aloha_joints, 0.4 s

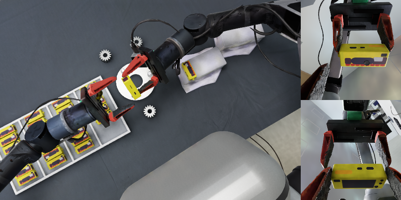R joints 18 135 -74 92 -40 17, 369 -44 274, -18 98 11, -69 -5 -72, 60. L joints -16 140 -70 -102 32 -5, 360 -4 283, -12 -98 18, 70 5 72, 86. Camera 217 8 919, 15 -10 -98, -55 -84 0
[-0.274, 2.451, -1.230, -1.787, 0.551, -0.093, 0.99, 0.306, 2.356, -1.297, 1.604, -0.706, 0.305, 0.69]

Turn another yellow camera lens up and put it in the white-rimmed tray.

[-0.268, 2.500, -1.247, -1.809, 0.534, -0.078, 1.00, 0.306, 2.356, -1.297, 1.604, -0.706, 0.305, 0.54]
